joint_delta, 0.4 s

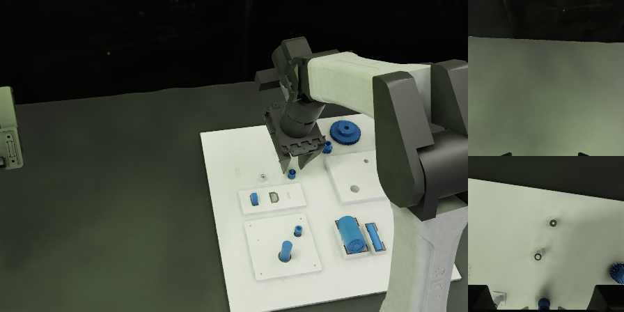R joints 6 112 79 -41 0 0, 379 -208 37, 27 4 -96, 11 -99 -1, 32. L joints 1 74 70 -42 0 0, 332 253 215, 70 1 -72, 1 -100 0, 73. Camera -107 12 714, 61 -14 -78, -20 -98 2

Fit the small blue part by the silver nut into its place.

R501520504500503501499
